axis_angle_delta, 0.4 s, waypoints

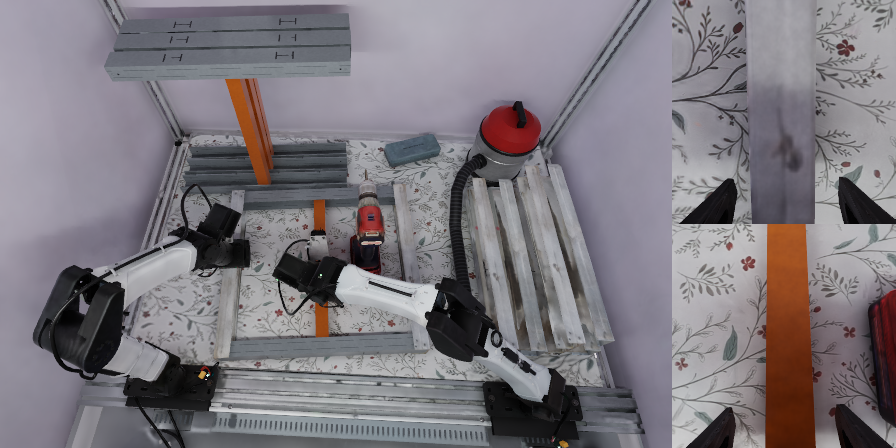R 276 83 42, 56 7 -83, 10 -99 -2, 72. L 301 307 45, 35 0 -94, 8 -100 3, 69. Camera -99 15 955, 49 3 -87, 5 -100 -1

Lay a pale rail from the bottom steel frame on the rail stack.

right position: -0.1 -0.2 -1.6; rotation: -0.89 0.46 -0.01 2.0; gripper: 3.0
left position: -0.6 0.3 -2.3; rotation: 0.40 0.92 0.00 4.5; gripper: 2.7
